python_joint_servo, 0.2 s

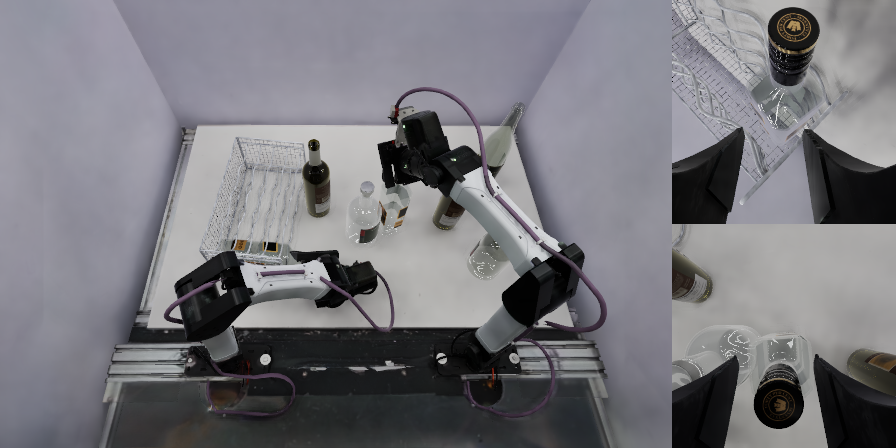R joints 29 94 95 -43 8 7, 391 -106 248, 68 24 -69, 33 -94 0, 61. L joints -67 96 57 -52 -49 18, 221 140 94, 69 31 -65, -70 5 -71, 51. Camera -158 46 961, 49 -1 -87, -1 -100 0
right.servo_j([0.509, 1.647, 1.650, -0.759, 0.131, 0.115])
right.gripper.move(0.061)
left.servo_j([-1.170, 1.680, 0.992, -0.904, -0.855, 0.306])
left.gripper.move(0.051)

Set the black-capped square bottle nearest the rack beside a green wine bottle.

right.servo_j([0.501, 1.675, 1.613, -0.707, 0.124, 0.104])
right.gripper.move(0.050)
left.gripper.move(0.052)
